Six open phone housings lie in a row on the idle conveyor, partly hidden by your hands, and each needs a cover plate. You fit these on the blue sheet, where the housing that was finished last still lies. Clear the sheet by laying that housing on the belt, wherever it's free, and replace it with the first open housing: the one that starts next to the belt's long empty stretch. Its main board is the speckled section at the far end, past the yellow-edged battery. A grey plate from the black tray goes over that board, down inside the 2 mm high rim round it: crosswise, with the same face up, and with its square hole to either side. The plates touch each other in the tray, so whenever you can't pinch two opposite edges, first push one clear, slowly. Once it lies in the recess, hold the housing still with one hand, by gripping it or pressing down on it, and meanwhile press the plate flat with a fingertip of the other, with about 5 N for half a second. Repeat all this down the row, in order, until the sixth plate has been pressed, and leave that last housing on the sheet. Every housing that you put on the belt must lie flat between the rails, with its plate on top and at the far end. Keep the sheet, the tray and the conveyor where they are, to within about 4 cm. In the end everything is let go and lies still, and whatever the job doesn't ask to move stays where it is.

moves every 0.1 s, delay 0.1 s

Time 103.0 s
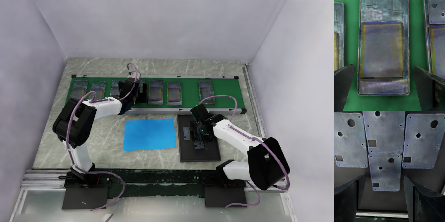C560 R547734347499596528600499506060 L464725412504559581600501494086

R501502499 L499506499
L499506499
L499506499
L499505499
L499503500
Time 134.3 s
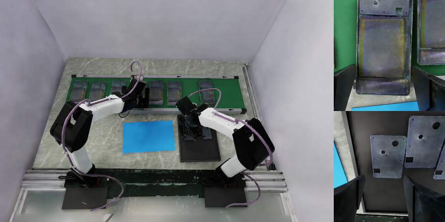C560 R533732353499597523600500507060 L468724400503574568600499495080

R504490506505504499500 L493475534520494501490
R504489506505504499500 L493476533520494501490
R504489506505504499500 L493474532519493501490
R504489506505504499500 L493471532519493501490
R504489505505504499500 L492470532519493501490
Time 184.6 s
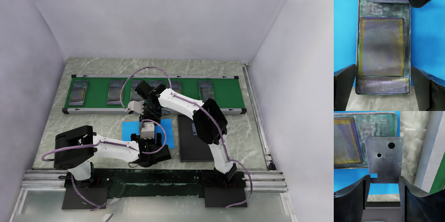C560 R492727372474597502496497600044 L483730346494560580600501507080

R495497490498498500500
R495497490498498500500
R495497490498498500500
R495497490497498500500
R495497490497498500500
R497497493
R500497496
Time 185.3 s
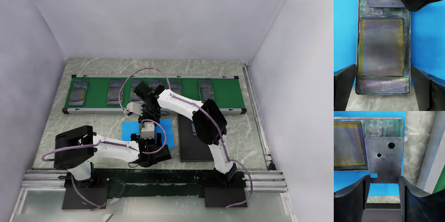C560 R491727369474596500494498600044 L483730346494560580600501507080

R500497500
R500496501
R499497502
R500499502
hold
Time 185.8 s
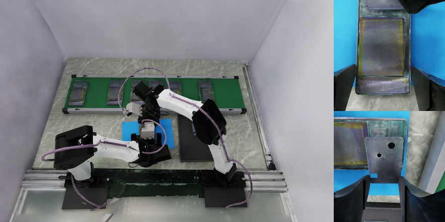C560 R491726369474596499494499600044 L483730346494560580600501507080

hold
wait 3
R498505501 L501504499
R496510501501501502500 L500509499
R496510501 L500508499
R495512501501501503500 L500508499
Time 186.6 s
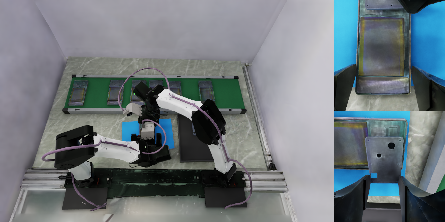C560 R490727370473596500494499600044 L483732346494560579600502507080

R496514499 L502506500
R496516497500501502500 L503506500
R496516497 L502506500
R497517497499502502500 L502504500
R497517497 L501503499
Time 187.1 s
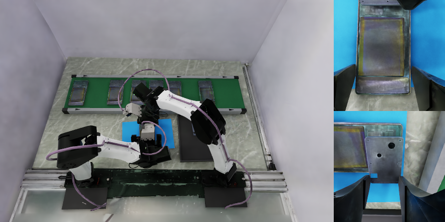C560 R489729370471596500494498600044 L483734346494560580600501507080

R497517496 L500503499
R498514496 L500503499
R499511496 L500503499
R500509496 L500503499
R500508496 L500502499
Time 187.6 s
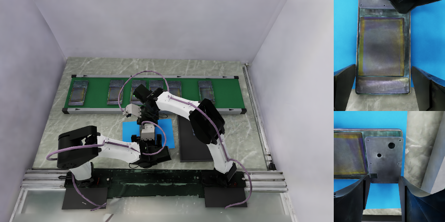C560 R488732370470595500494498600044 L483734346494560580600500507080

R500508495 L500502499
R501508495 L499502499
R501506496 L499502499
R499503497 L499502499
R497500499 L499502499
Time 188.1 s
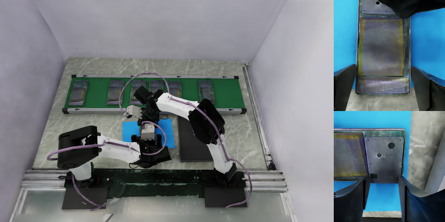C560 R489734369470596500496499600044 L483734346494560580600500507080

R498499499 L499502499
L499502499
L499502499
L499502499
L499502499
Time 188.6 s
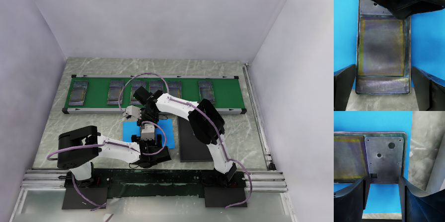C560 R488734369470595500495499600044 L483734346495560580600500507080

L499502499
R501499500500500500514 L499501499
R501499500500500500514
R501499500500500500512
hold
R497494500
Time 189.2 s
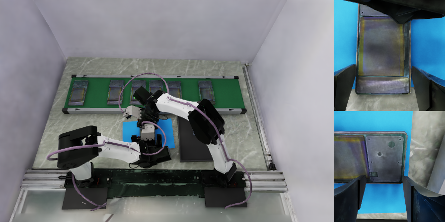C560 R488734369470595500495499600057 L483734346495560580600500507080

R493489500
R489485501
R484482501
R486486502
R492495500
R499501498499500498460
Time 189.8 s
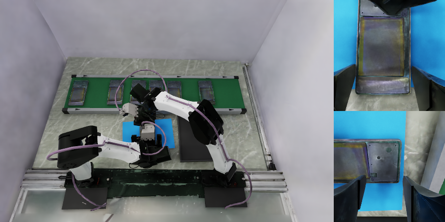C560 R484729369468595501495497600057 L483734346495560580600500507080

R500502499499500498460
R499501500500500498460
R499500501500500499481
R499500501500500499486
R498498502
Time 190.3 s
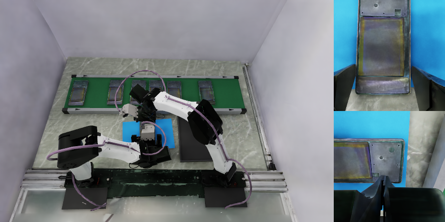C560 R485730369470595499495499600000 L483734346495560580600500507080

R498498502
R499499502
hold
R501505501
R501508501
R501512501
